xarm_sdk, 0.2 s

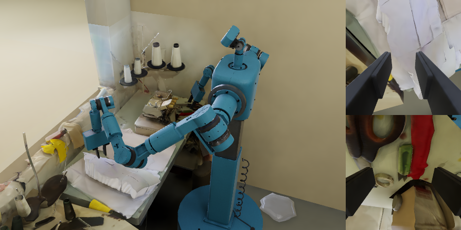R 376 -437 64, 37 18 -91, -49 87 -3, 72. L 572 386 198, 0 0 -100, -55 -84 1, 30. Camera -259 1452 1332, 31 -76 -56, -93 -38 0
right.set_servo_cartesian([375.8, -437.4, 64.5, -178.0, 24.4, -149.6])
right.set_gripper_position(850)
left.set_servo_cartesian([572.4, 385.9, 198.4, 179.7, 0.0, -33.2])
left.set_gripper_position(353)

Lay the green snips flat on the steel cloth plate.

right.set_servo_cartesian([373.8, -437.5, 62.3, -179.4, 25.1, -152.7])
left.set_servo_cartesian([572.3, 385.9, 198.2, 179.7, 0.0, -33.2])
left.set_gripper_position(359)
